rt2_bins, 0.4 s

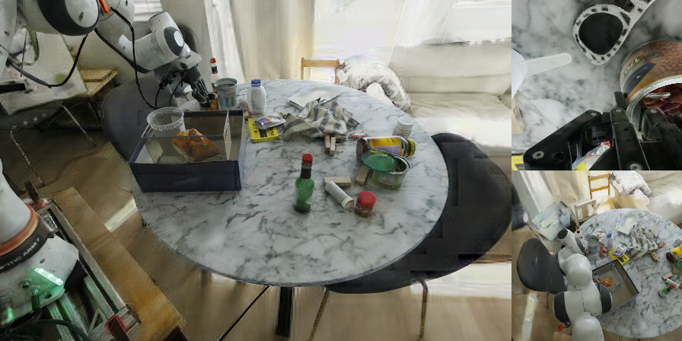R 700 257 51, 21 -25 -95, 75 66 -1, 9. Camera 123 -586 578, 52 53 -67, 68 -73 -5

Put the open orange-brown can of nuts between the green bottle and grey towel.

0 120 138 160 128 128 128 255
